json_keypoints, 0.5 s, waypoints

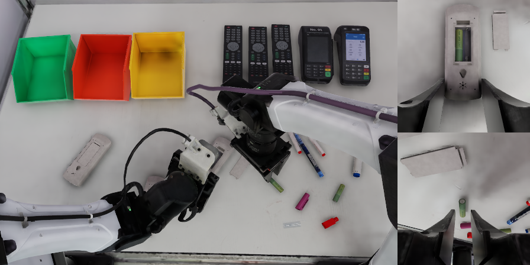R 215 -121 34, -6 -6 -100, 67 -74 0, 21. L 203 32 21, 68 -47 -56, -57 -82 -1, 49. Camera 1 3 703, 42 4 -91, 2 -100 -4
{"right": {"points": [222.3, -114.5, 153.1, 201.1, -106.1, 33.5, 228.8, -136.9, 33.6]}, "left": {"points": [121.4, 88.3, 88.1, 183.5, 3.9, 20.3, 222.8, 60.1, 20.9]}}

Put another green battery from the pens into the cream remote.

{"right": {"points": [226.0, -109.4, 130.9, 202.1, -107.1, 11.9, 226.6, -134.4, 12.1]}, "left": {"points": [121.8, 87.8, 89.2, 188.8, 11.8, 20.4, 217.2, 52.4, 21.0]}}
